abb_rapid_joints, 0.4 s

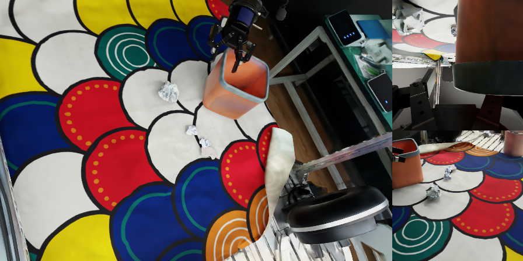R joints 43 -87 131 -149 -152 -108, 456 168 144, 71 -55 -45, 61 79 -1, 68. Camera 773 -317 659, -24 50 -83, 39 83 39
MoveAbsJ [43.0,-86.6,130.7,-148.6,-152.2,-108.3], vmax, fine, tool0;
g_MoveTo 67.5;

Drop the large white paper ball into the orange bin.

MoveAbsJ [43.0,-89.8,128.5,-143.1,-152.1,-108.3], vmax, fine, tool0;
g_MoveTo 87.2;
